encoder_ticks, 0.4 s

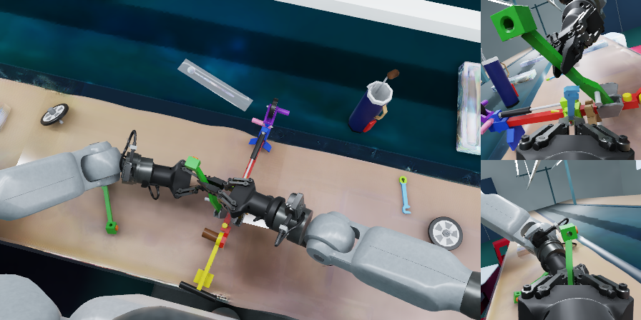R joints -2 37 -80 112 65 16 -6, 335 109 162, 21 95 -23, 94 -26 -24, 10. L joints 25 -28 52 -90 -26 -35 26, 353 73 74, 13 -95 -27, -95 -4 -30, 9. Camera 136 -28 1060, 28 7 -96, 24 -97 0
2020,2474,1142,3321,2792,2229,1978,10,2330,1725,2634,1022,1755,1647,2347,9

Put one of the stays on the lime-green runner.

2019,2475,1141,3322,2792,2229,1976,0,2434,1744,2593,984,1956,1616,2108,0
